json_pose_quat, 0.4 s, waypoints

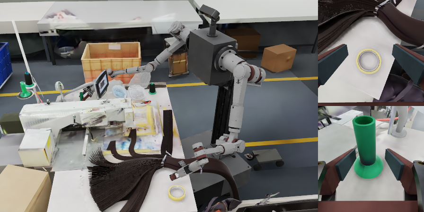R 810 -653 28, 83 13 -54, 15 -99 0, 56. L 557 492 125, 5 -57 -82, -100 -7 -1, 78. Base. Camera 1102 1368 1277, -37 -74 -56, -90 44 0
{"right": {"position": [0.810, -0.653, 0.028], "rotation": [0.035, -0.874, -0.067, -0.480], "gripper": 0.056}, "left": {"position": [0.557, 0.492, 0.125], "rotation": [0.201, 0.698, -0.650, 0.223], "gripper": 0.078}, "base": [0.000, 0.000, 0.000]}

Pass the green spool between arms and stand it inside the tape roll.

{"right": {"position": [0.811, -0.655, 0.030], "rotation": [0.036, -0.872, -0.063, -0.483], "gripper": 0.000}}
